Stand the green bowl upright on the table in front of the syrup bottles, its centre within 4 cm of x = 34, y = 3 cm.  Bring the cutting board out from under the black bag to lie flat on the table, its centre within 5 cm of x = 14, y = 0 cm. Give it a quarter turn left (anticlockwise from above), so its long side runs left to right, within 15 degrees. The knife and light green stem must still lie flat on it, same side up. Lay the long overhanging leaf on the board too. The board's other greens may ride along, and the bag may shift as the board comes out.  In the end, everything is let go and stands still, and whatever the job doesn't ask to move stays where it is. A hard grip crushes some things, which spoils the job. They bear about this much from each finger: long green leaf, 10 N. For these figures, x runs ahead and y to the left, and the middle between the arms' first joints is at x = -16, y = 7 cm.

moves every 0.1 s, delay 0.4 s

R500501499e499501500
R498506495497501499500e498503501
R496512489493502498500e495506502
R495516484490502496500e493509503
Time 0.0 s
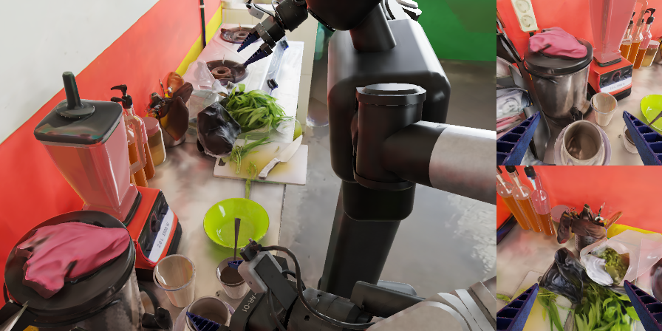C540 R492634540419557483479500598104e609603534 L484634333419528552554501584103e592575314

R494520478488502495500e490511503
R493525473486503494500e489513503
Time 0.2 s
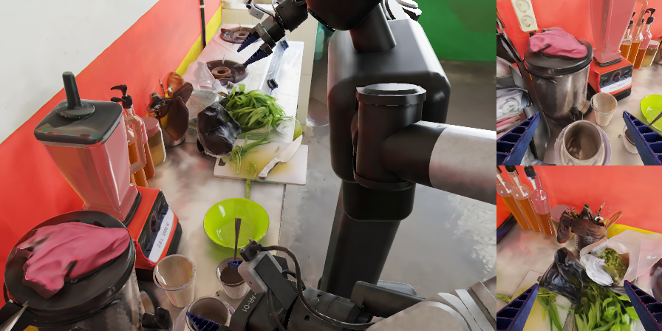C540 R492634540420557482479501598104e609604534 L484634333419528552554501584103e592575314

R492528466484503493500e487514504
R491529460482503491500e484516504
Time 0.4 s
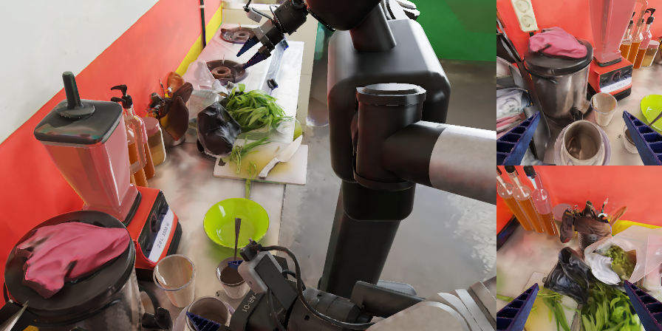C540 R491637537421557480481507598104e608605535 L484634333419528552554501584103e592575314

R492530455482503490500e481517504
R494530451482502489500e480517504
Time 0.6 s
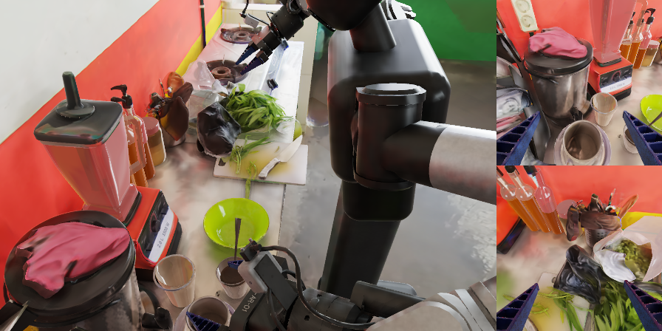C540 R490642532423559477484517597104e606607536 L484634333419528552554501584103e592575314

R496529447482502487500e478516503
R498528444483502486500e476516503
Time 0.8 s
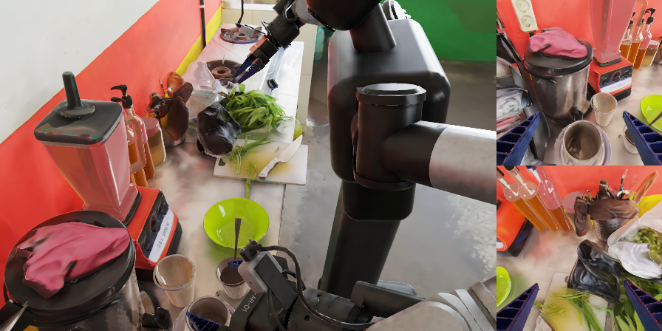C540 R489648525425560472488530595104e603610536 L484634333419528552554501584103e592575314

R501526442484501485500e475515502
R505525441486501484500e474514502
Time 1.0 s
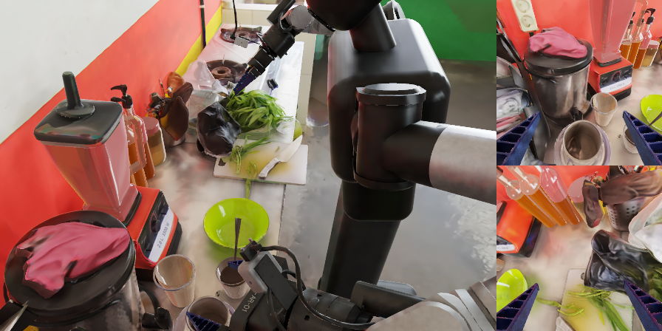C540 R487654516430562465494543590104e599614537 L484634333419528552554501584103e592575314

R508523442488500484500e473512501
R512522443489500484500e473511501
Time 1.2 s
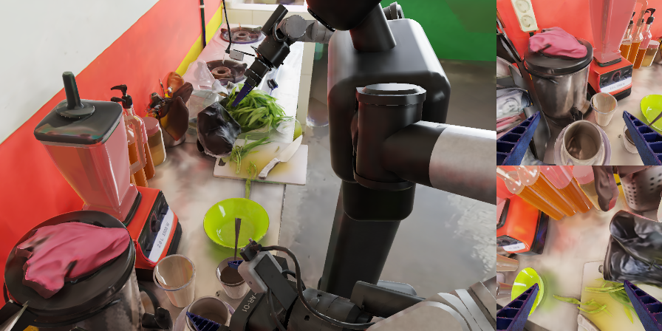C540 R487660505435564459501555583104e594617538 L484634333419528552554501584103e592575314

R515520448491501483500e474509500
R517518450492500484500e474508500
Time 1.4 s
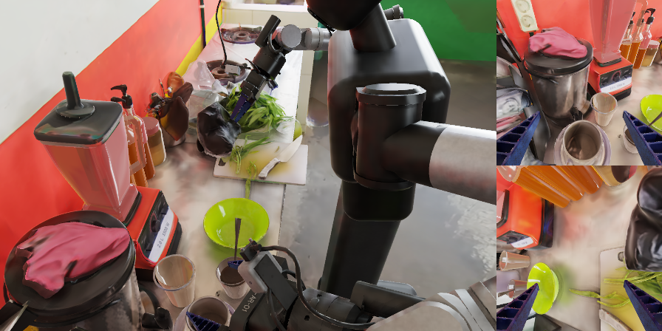C540 R487666493442566452510564576104e589620538 L484634333419528552554501584103e592575314

R519517455494500485500e475506499
R521516461496500485500e476504499
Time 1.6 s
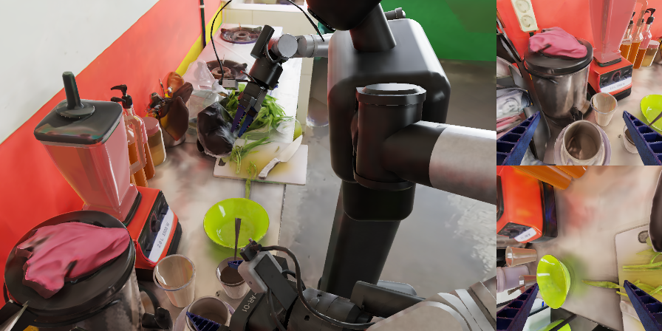C540 R489671481450568447519568570104e584622538 L484634333419528552554501584103e592575314

R521514466498500486500e477503499
R520512471499500488500e479503498
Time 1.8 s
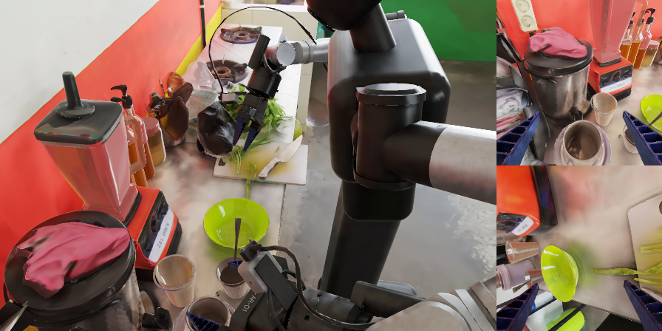C540 R493675470458571443529570566104e578624538 L484634333419528552554501584103e592575314

R519511476500500490500e483502498
R517510481500500491500e485501498
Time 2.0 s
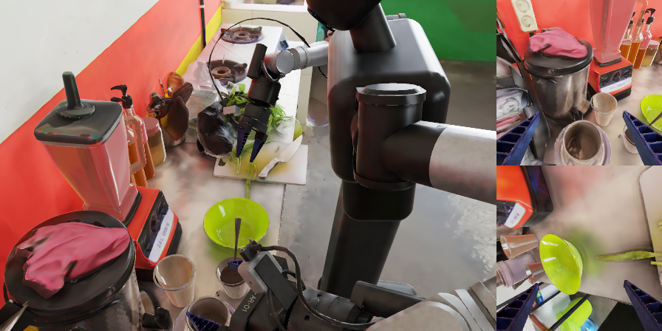C540 R497679462466573441538568563104e573625538 L484634333419528552554501584103e592575314

R514507486500500493500e488500499
R510505491501500495500e491500499
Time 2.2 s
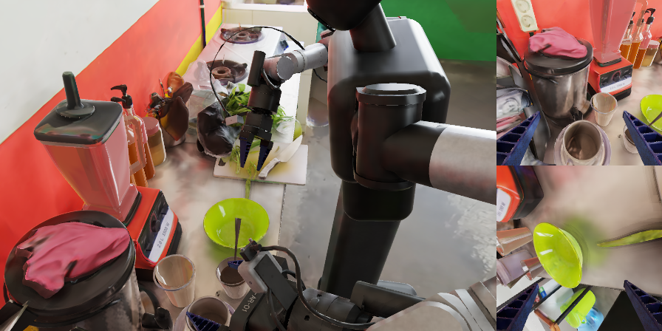C540 R501682455473576440545565561104e569626538 L484634333419528552554501584103e592575314

R506502494e494500499
R502501497e497501499
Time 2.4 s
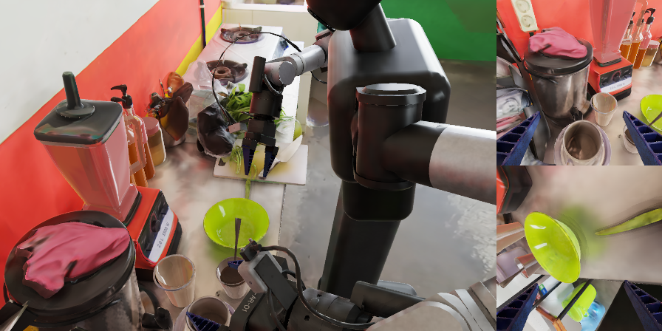C540 R505684451478577441550561561104e566626538 L484634333419528552554501584103e592575314

hold
hold
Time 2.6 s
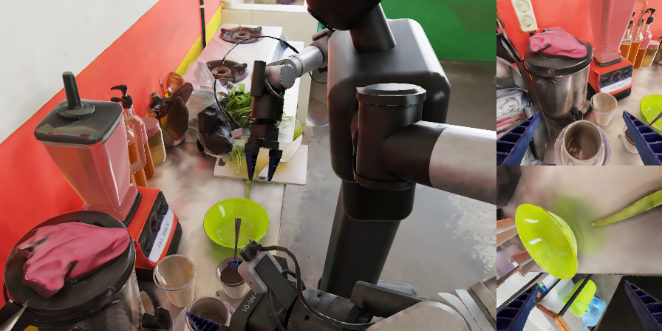C540 R507686449482579441553558561104e564626538 L484634333419528552554501584103e592575314

hold
hold
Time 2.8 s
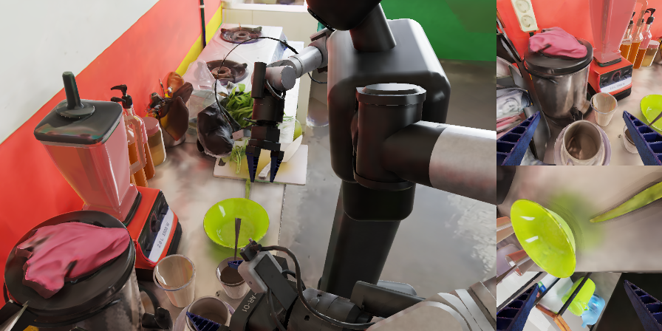C540 R508686448483579441554557562104e563626537 L484634333419528552554501584103e592575314

R495508491500500500460
R490516482500500500460
R491522478500500499460
R493523480500500499466
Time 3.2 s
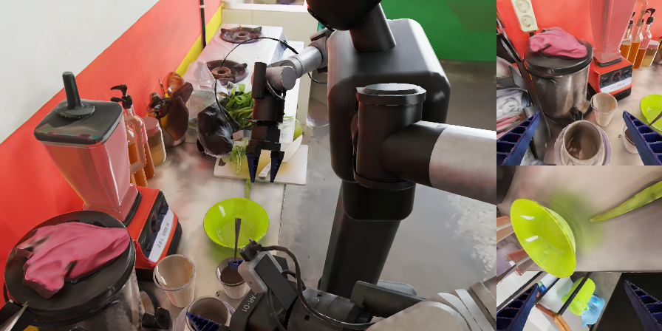C540 R508686448483579441554557562104e563626537 L484634333419528552554501584103e592575314

R496517486500500499478
R497514489500500499492
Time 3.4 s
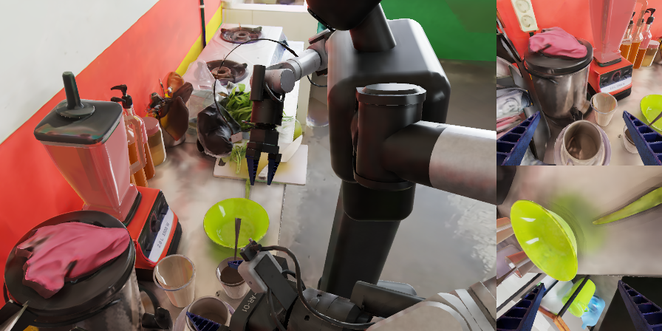C540 R507688445483579441553558562080e561629535 L484634333419528552554501584103e592575314

R497513490
R498512491
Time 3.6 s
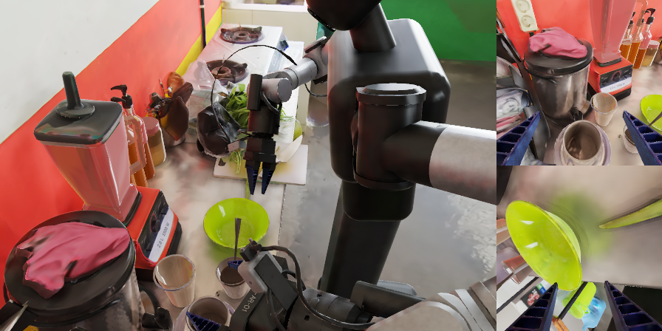C540 R505694439483579441554557562045e558634531 L484634333419528552554501584103e592575314

R498508495
R500503498500500500463
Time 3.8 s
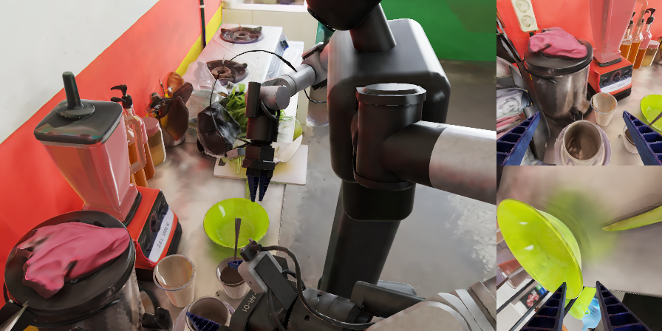C540 R504696438483579441554557562037e557636529 L484634333419528552554501584103e592575314

R500500500500500500463
R500500500500500500479
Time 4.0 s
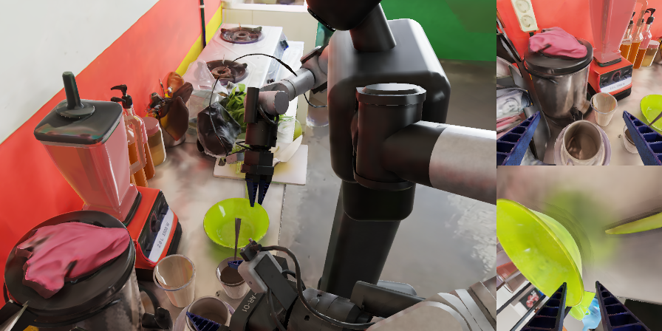C540 R503699436484579441554557562037e556638527 L484634333419528552554501584103e592575314

hold
hold
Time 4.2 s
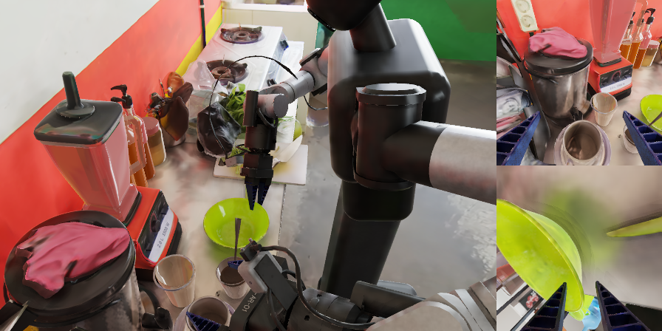C540 R503700435484579441554557562029e556639526 L484634333419528552554501584103e592575314

hold
R500490500
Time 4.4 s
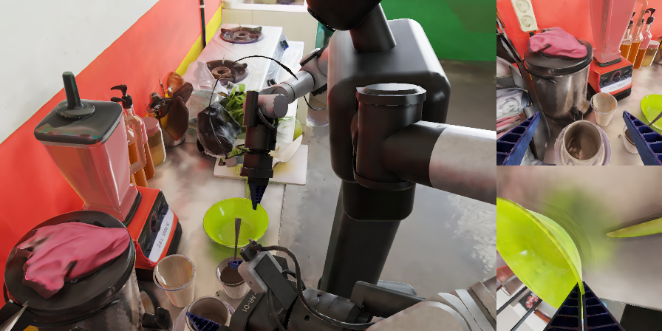C540 R503700435484579441554557562004e556639526 L484634333419528552554501584103e592575314

R500480500
R499484500
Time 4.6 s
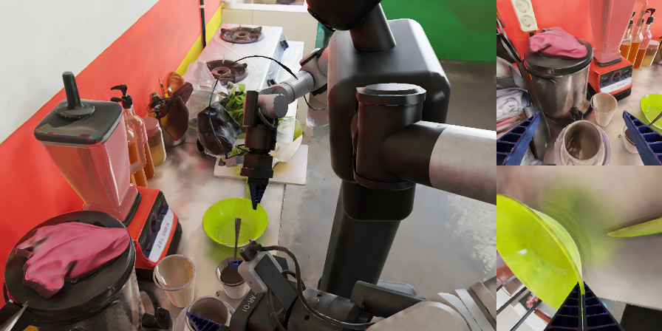C540 R503700435484579441554557562003e556639526 L484634333419528552554501584103e592575314

R499494500
hold
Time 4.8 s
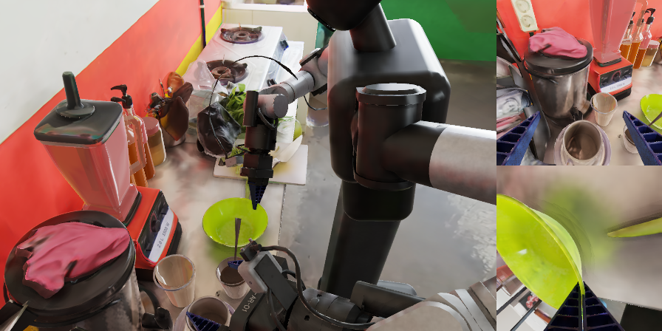C540 R504699435484580442555556562003e555639526 L484634333419528552554501584103e592575314

hold
R494499513499504500498
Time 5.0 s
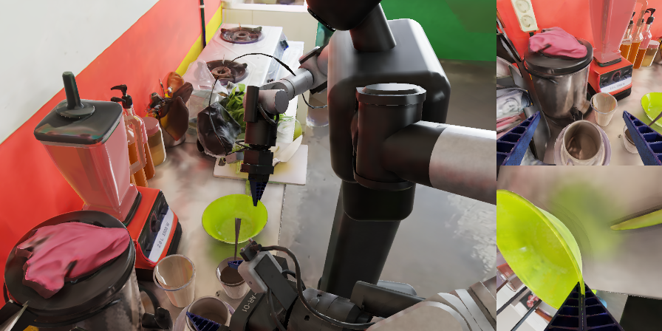C540 R503696435484579441554557562003e555638527 L484634333419528552554501584103e592575314

R488499526499509500498
R482501532501511500498
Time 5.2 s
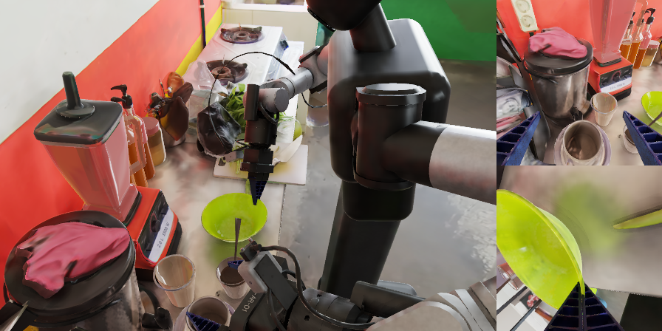C540 R503696435484579441554557562003e555637527 L484634333419528552554501584103e592575314

R480501530500511500498
R479500527500511501498
R476501525500512500498
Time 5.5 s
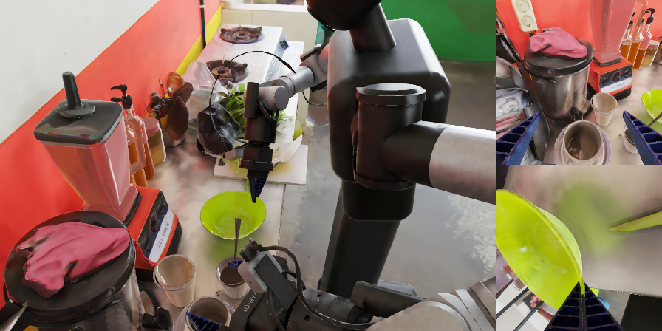C540 R502695438481579441556557559003e556636529 L484634333419528552554501584103e592575314

R472500522500512500498
R472500520500511500498
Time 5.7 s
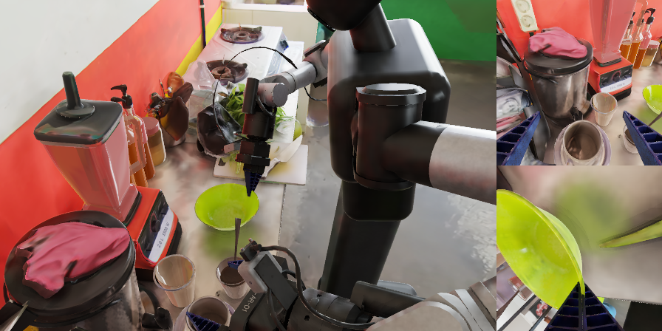C540 R498695444477579443561557555003e559634531 L484634333419528552554501584103e592575314

R469500515500511501498
R465499511500511501498
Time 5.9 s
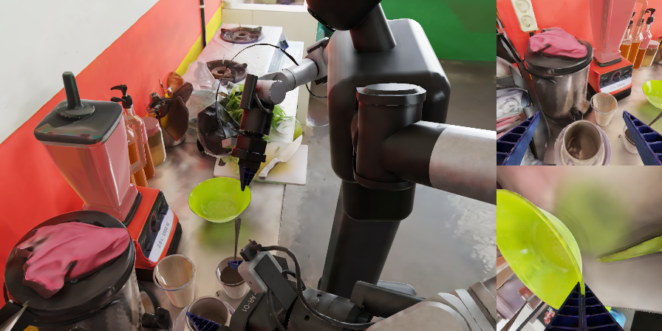C540 R493695450472579445565557550003e560633532 L484634333419528552554501584103e592575314

R467499509500510500498
R466500506500510500498
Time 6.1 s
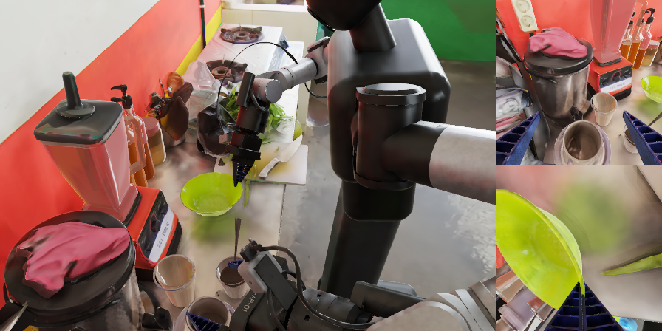C540 R488696454468579448569557544003e560633532 L484634333419528552554501584103e592575314

R464502502500510500498
R466501500500508501498
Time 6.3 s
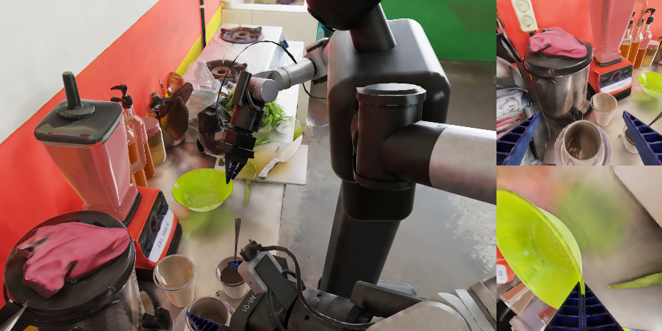C540 R481696457464579451573557538003e559634532 L484634333419528552554501584103e592575314

R473504499500507500498
R476508499500506500498
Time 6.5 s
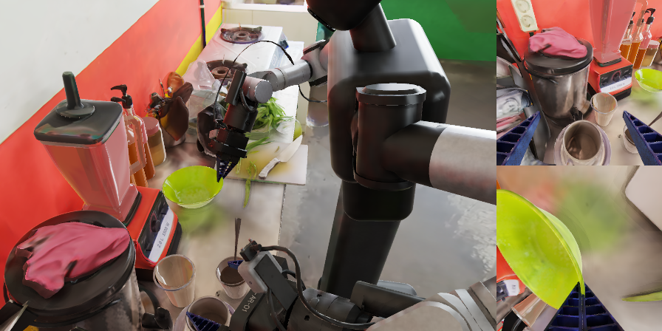C540 R474696459460579454575557533003e556635530 L484634333419528552554501584103e592575314

R486510499500503500498
R495510499
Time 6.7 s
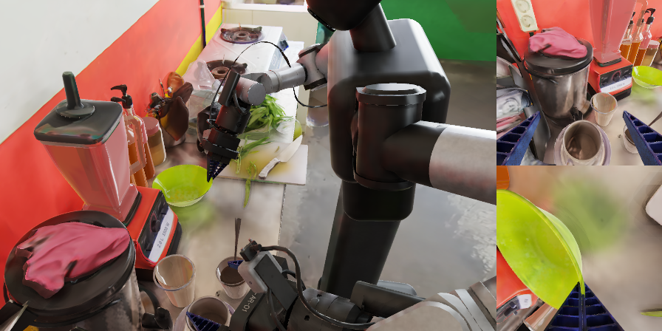C540 R467696459457579457577557527003e552636527 L484634333419528552554501584103e592575314

R499507499500500500526
R500502499500500500526
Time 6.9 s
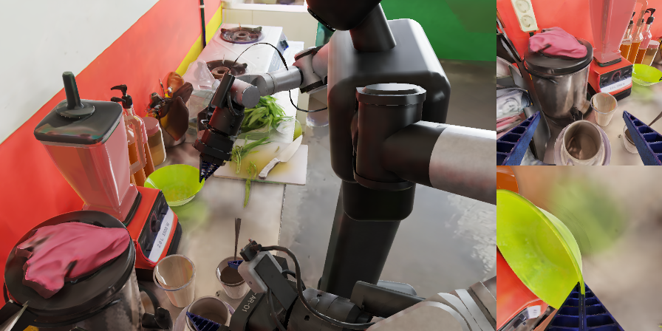C540 R461697459454579459579557523003e549638524 L484634333419528552554501584103e592575314

R500501500500500500517
hold
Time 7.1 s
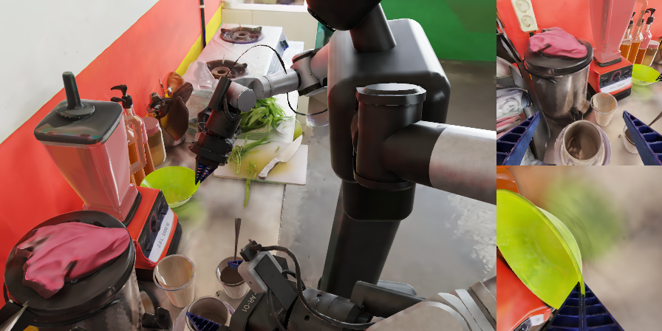C540 R459699459454579460579557522003e547639523 L484634333419528552554501584103e592575314

hold
hold
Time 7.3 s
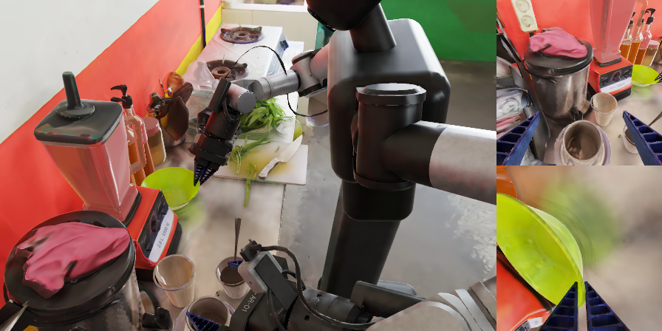C540 R459700459454579460579557522018e547639522 L484634333419528552554501584103e592575314

hold
R505491503499500500508
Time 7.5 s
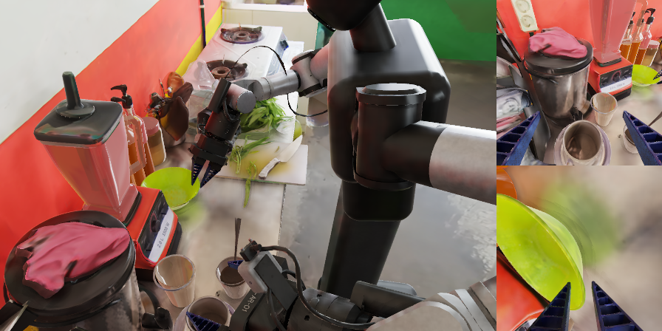C540 R459700459454579460579557522027e547639522 L484634333419528552554501584103e592575314

R509482507500500500507
R510477511501500500511
R510476509500500500508
R506486506
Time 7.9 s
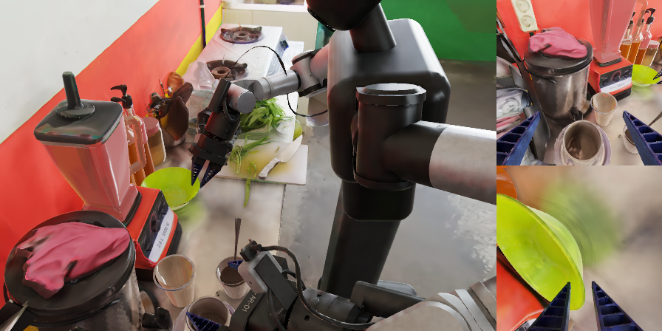C540 R459700459454579460579557522029e548639523 L484634333419528552554501584103e592575314

R501496502
hold
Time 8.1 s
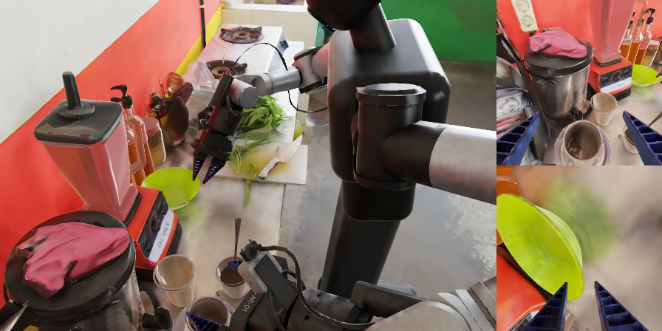C540 R461696461454579460579557522036e549637525 L484634333419528552554501584103e592575314

hold
hold
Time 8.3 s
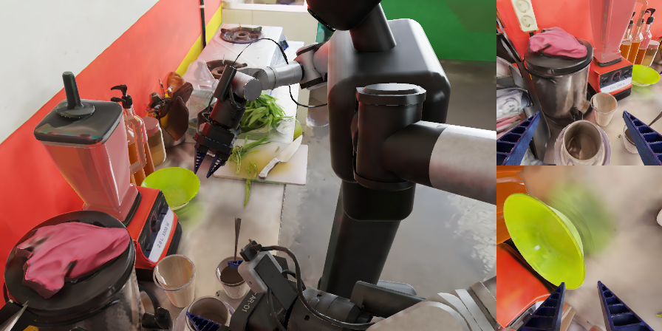C540 R463691462454579460579557522041e550635528 L484634333419528552554501584103e592575314

R505502500500501498500e501500500
R517508497499503491500e500501499
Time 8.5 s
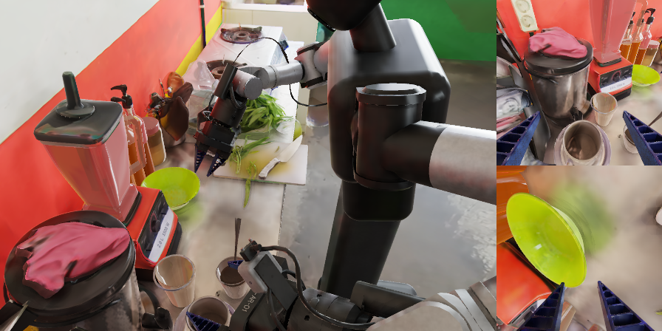C540 R463691462454579460579557522042e551635528 L484634333419528552554501584103e592575314

R532515494499506482500e498501498
R543518492499509477500e496502497
R549516493501510475500e496502496
R551514496503510474500e496503496
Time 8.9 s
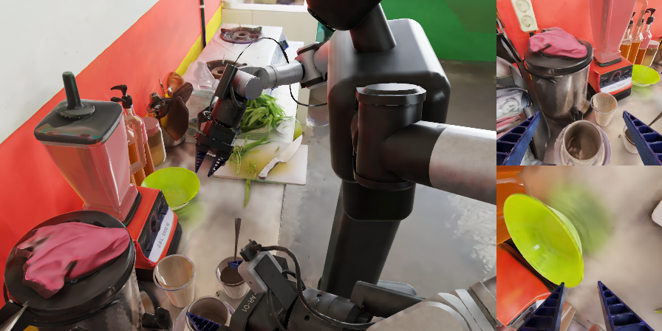C540 R465692463456581460582554520042e551635528 L484634333419528552554501584103e592575314

R546510498504509477500e496502496
R537506500504507483500e497502497
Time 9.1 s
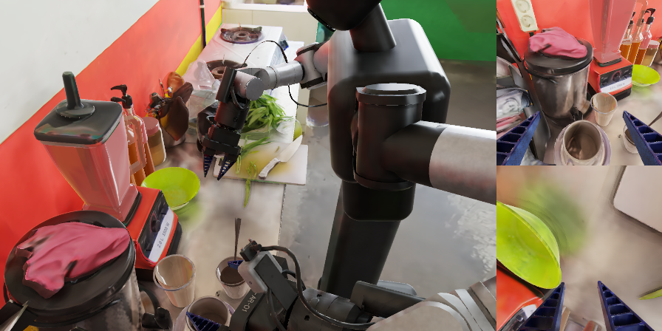C540 R473696462467586462590541514042e550635527 L484634333419528552554501584103e592575314

R522502500503504490500e499501498
R508500500501502497500e499500499
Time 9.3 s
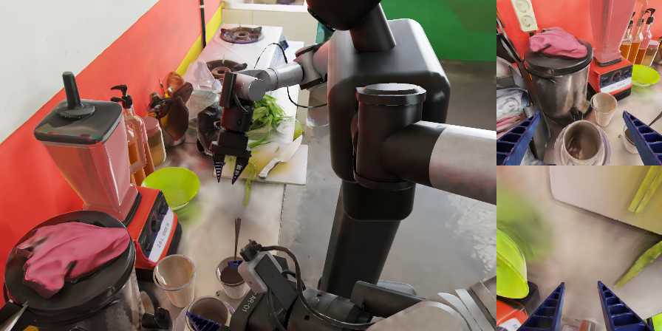C540 R484699461482592466597522507042e550636527 L484634333419528552554501584103e592575314

hold
hold
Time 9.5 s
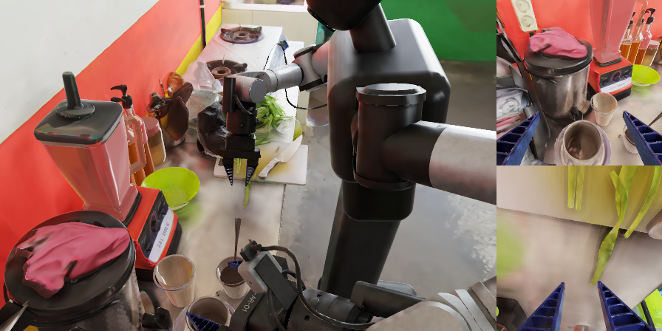C540 R493701461495595470600506500042e549636526 L484634333419528552554501584103e592575314

hold
hold
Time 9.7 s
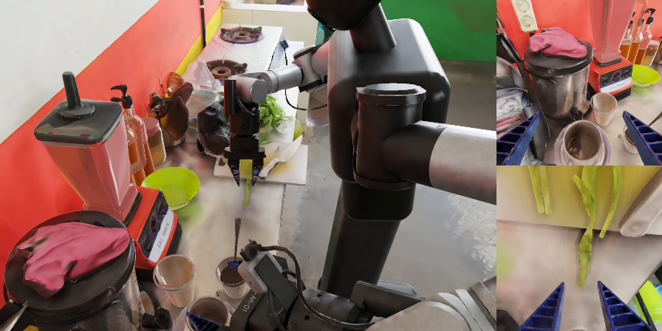C540 R497702461499596471600500498042e549636526 L484634333419528552554501584103e592575314

R500503500
R500505499
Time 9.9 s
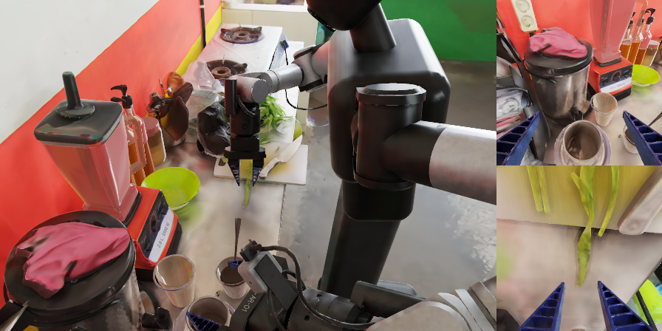C540 R497702461499596471600500497042e549636526 L484634333419528552554501584103e592575314

R501505499
R500505499
R500505499
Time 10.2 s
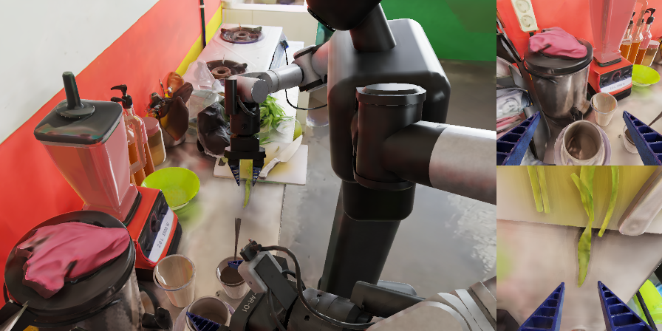C540 R497702461499596471600500497042e549636526 L484634333419528552554501584103e592575314

R500505499
R500505499500500499484
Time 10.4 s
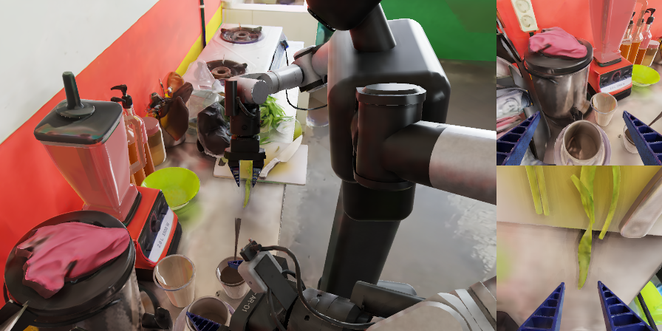C540 R497703461499596472600501497042e549637526 L484634333419528552554501584103e592575314

R500505499500501499484
R500504499500500500492
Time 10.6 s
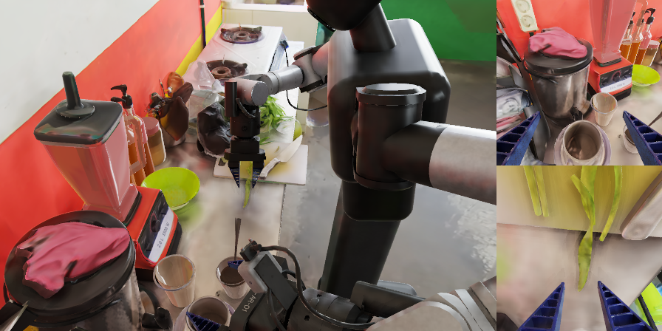C540 R497704461499596472600501497042e549637525 L484634333419528552554501584103e592575314

R500505499
R501506499
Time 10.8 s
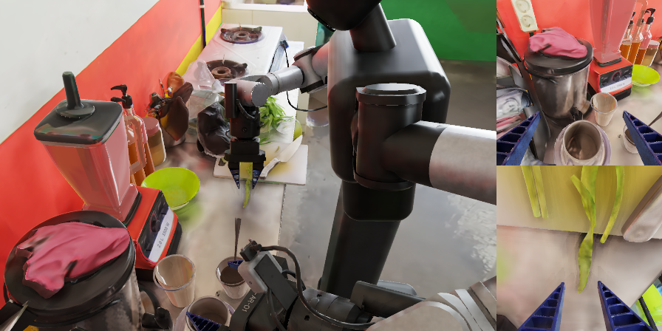C540 R497705461499596472600500497038e549637525 L484634333419528552554501584103e592575314

R500505499
R500504499
